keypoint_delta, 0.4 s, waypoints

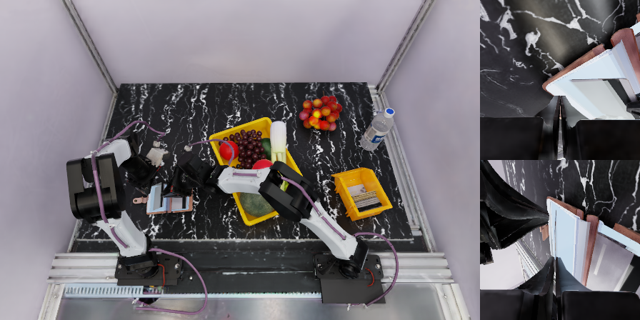R -266 920 409, -81 56 17, 58 82 4, 0. L -336 947 426, 18 98 1, 84 -15 -52, 0. Camera 963, -1 86 50, 100 1 0

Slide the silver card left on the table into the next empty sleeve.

R499500498491488500508511501
